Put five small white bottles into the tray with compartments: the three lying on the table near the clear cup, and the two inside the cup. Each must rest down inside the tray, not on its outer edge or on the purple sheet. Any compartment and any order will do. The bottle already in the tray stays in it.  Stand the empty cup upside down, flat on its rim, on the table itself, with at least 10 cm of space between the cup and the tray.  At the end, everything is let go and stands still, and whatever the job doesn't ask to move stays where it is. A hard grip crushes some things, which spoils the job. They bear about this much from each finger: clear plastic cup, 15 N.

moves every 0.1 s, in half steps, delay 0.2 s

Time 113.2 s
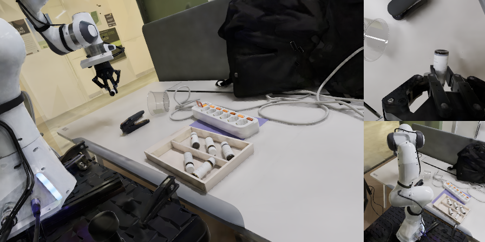C523 R399559526500600500401500489024e394431425

R499500506
R499502504
R499504504
R498504502
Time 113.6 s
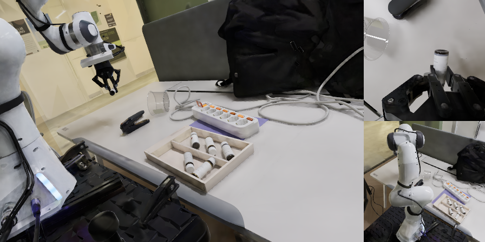C523 R399558526500600500401500489024e394431425

hold
hold
hold
hold
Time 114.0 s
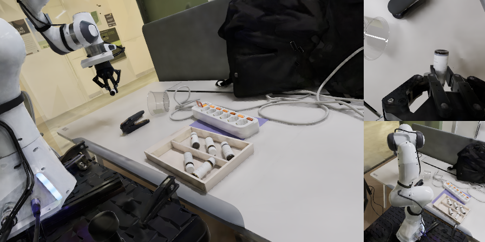C523 R399559527500600500401500489024e395431425

R511500494e505496495
R550504475e520488486
R606508444e540478472
R663514399500500502490e560462452
R709514350e574446428
R728512298505498503490e578432401
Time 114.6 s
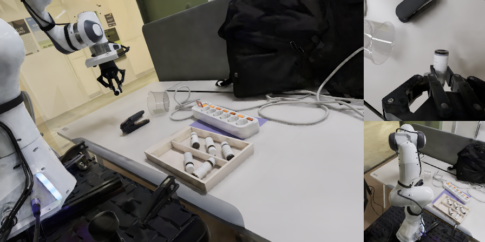C523 R411561522500600498400500492024e400430423

R655500336507496503490e551440411
R639498304507496503490e540436397
R623500270509496503490e530434383
R583498316509496503490e515444402
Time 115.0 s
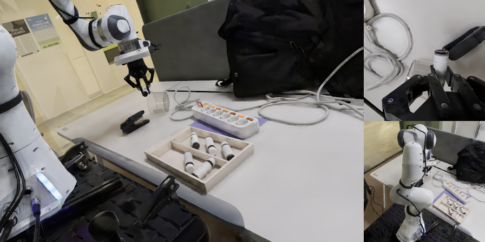C523 R445565498499600497400499493024e411425414

R587500275508498501490e508442389
R570500247508498499490e497442381
R541496301508496497490e488452403
R527496280507498495490e477452396
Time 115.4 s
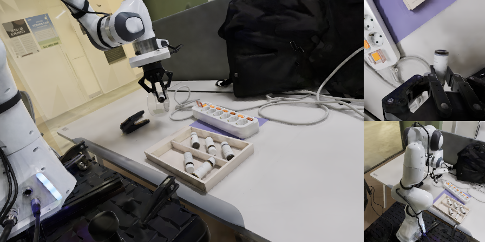C523 R463568467497600498400497494024e416420402

R506496275507496495490e463454397
R489498262505498495490e453456397
R475496273505498493490e446460406
R465492317505498493490e441466421
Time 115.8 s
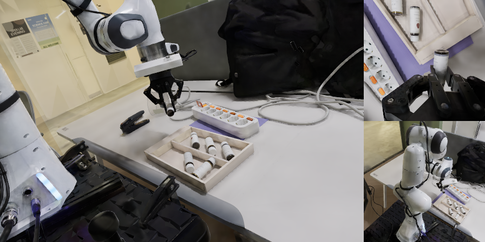C523 R469571433496600499400496494024e417415390

R462486379504496491490e443474443
R471482438504496491490e451480464
R481482475504496491490
R488484492505496493490
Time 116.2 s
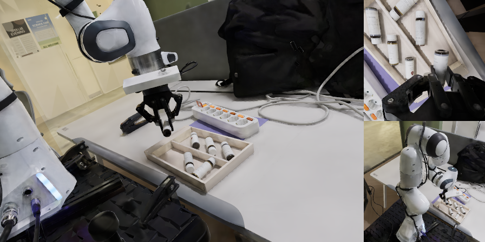C523 R466572409497600499400497495024e414412382

R493486495503496493490
R495488495503496493490
R497488492503498493490
R497488492503498495490
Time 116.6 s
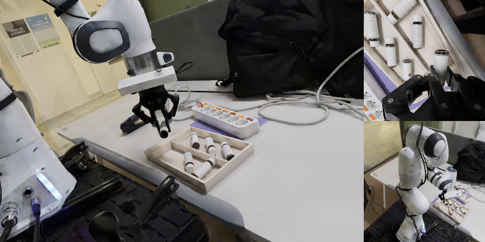C523 R465571409497600499400497495024e412411380

R497490494
R497494496
hold
hold
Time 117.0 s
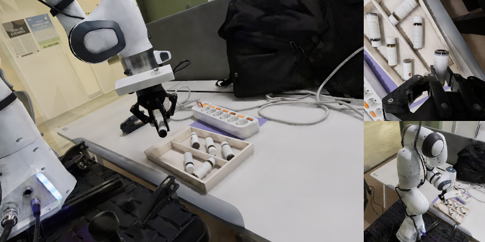C523 R464570408500600500400500494024e410410379

hold
R502504502
R502504502
R502504502
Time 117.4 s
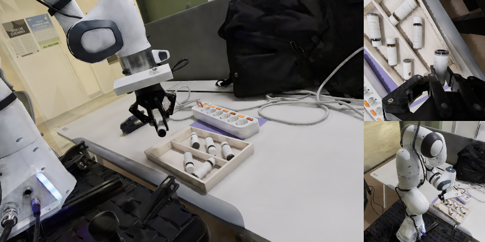C523 R464570408500600501400500494024e409410379

R502504502
R502504502
R502504502
R502504502
R502504502
R503502504
R503502504
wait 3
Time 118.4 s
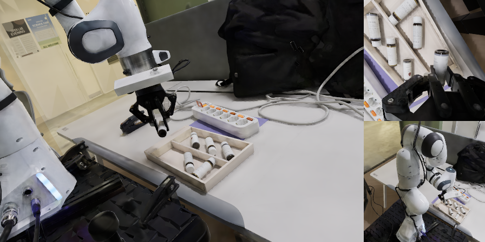C523 R464570408500600501400500494024e410410379

hold
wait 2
R498518500
R498540500
R498568500
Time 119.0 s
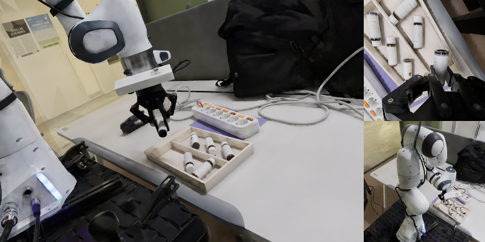C523 R464570409500600501400500494024e412411380

R496590501
R498582500
R500582502
R503578504
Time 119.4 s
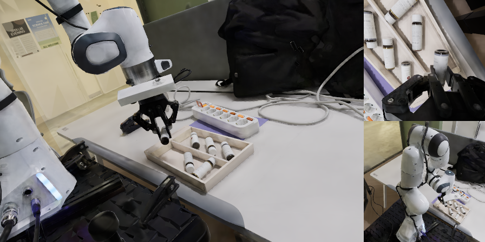C523 R464579408500600501400500494024e421415385

R505572503
R504568501
R504548501
R504530499
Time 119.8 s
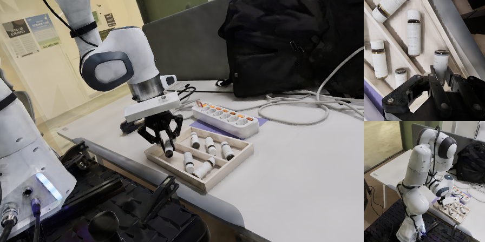C523 R464589409500600501400500494024e432421390

R504514499
R504502499
hold
hold
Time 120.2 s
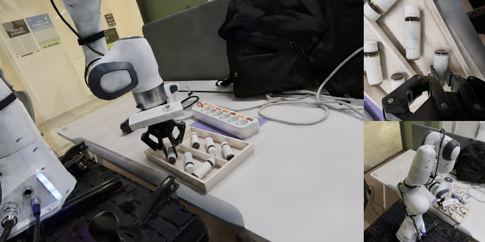C523 R464593409499600500400499494024e437425392

R501498496500498498514
R499498496500498498507
R499498496500500500507
R497498496
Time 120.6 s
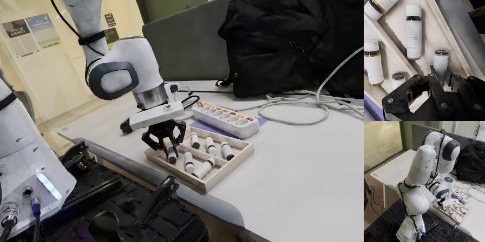C523 R464593409500600501400500493030e437425392

R497500496
R495500497
R495500497
R495498497
R498498498
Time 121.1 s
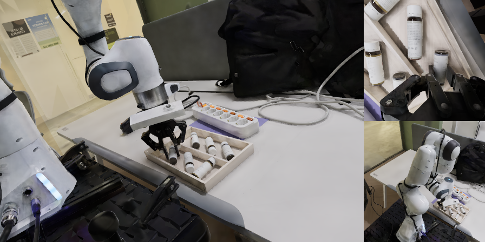C523 R464593409500600501400500493030e437425392

hold
R500464500
R500430500
R498386500500500500540
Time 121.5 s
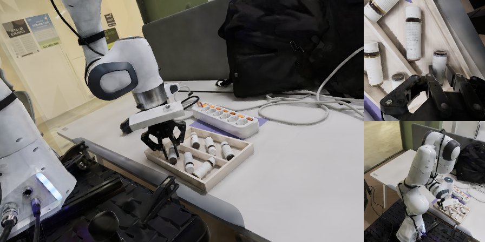C523 R464593409500600501400500494030e435424391

R498352500500500500540
R494344499500500500540
R489350496500500498540
R487394494500500498538
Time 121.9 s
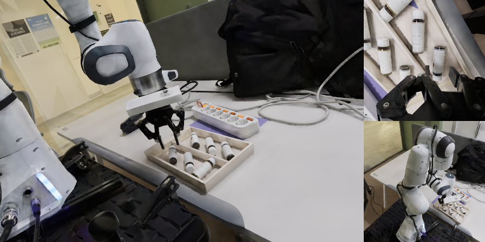C523 R466578410499600501400499493051e422416385

R484436493500502498529
R486470492498502500521
R487490496498502502512
R492496499
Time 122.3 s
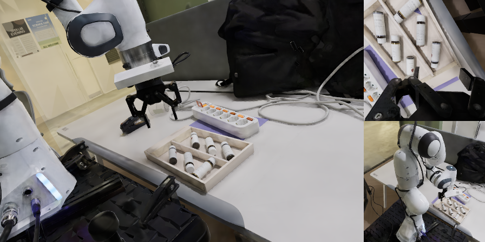C523 R465566409501600501400501493086e406409377

R496496501
R498496502
R500496502
R501496504
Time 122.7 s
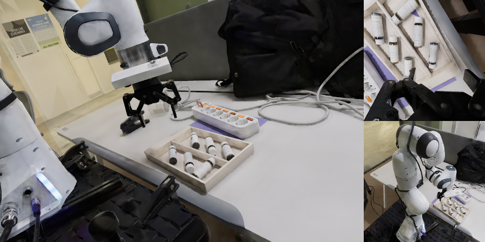C523 R464566408500600501400500492089e404409376

R501496504
R501498504
hold
hold
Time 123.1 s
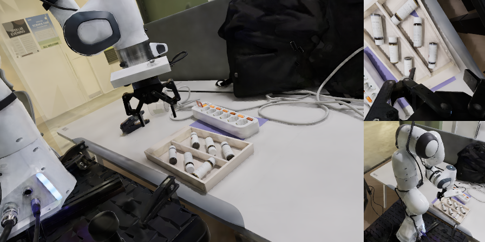C523 R464565409499600501400500494089e403409376

hold
hold
hold
R505500507e505502503
R515498528500502500500e514504510
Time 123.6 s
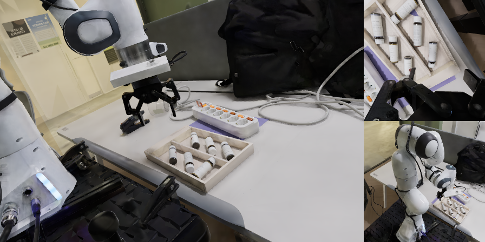C523 R464565409500600501400500493089e403409376

R527494560500504502500e526506520
R536494599503508504500e543512535
R544496640503510506500e560518552
R544500677503512508500e574528570
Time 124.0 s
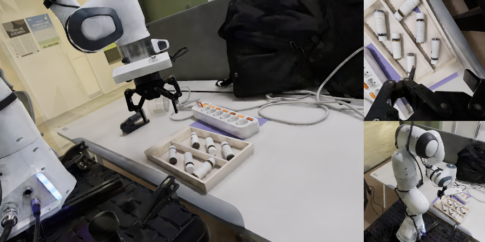C523 R467562415500600501400500495089e404409378

R538504709502514510500e581536589
R528510731502516512500e582546607
R514514743500518512500e577556620
R497520751500518512500e568566630
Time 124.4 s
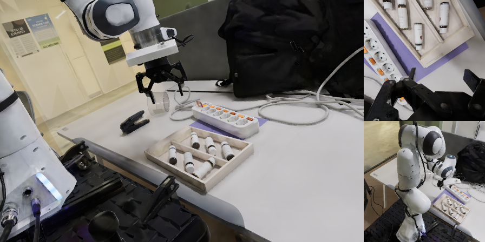C523 R472558443498600503400498501089e410412386

R475524753498518513500e555574636
R455530746498518513500e541580639
R439532735498518513500e527584635
R427534714496516513500e513586628
